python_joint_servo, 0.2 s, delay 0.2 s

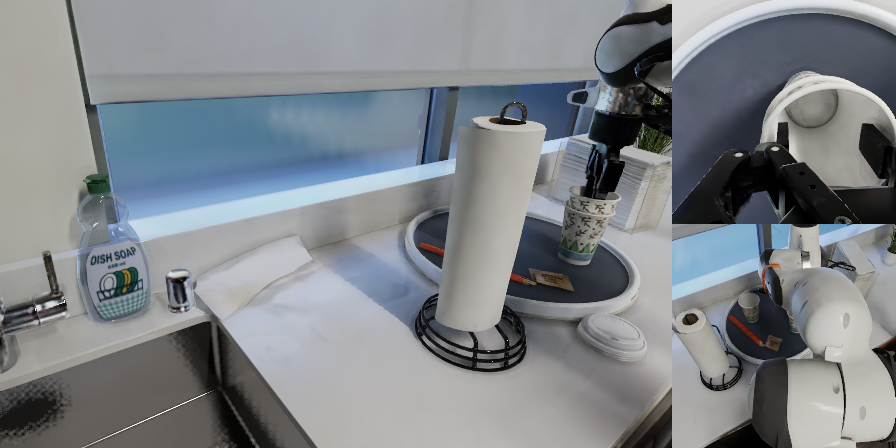R joints -29 26 14 -87 -8 115 -64, 658 -211 148, 0 -1 -100, -77 64 -1, 52. Camera 140 548 416, 84 -36 -41, -38 -92 5
arm.servo_j([-0.503, 0.459, 0.244, -1.524, -0.134, 2.001, -1.109])
arm.gripper.move(0.052)

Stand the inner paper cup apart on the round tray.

arm.servo_j([-0.497, 0.435, 0.252, -1.354, -0.112, 1.801, -1.121])
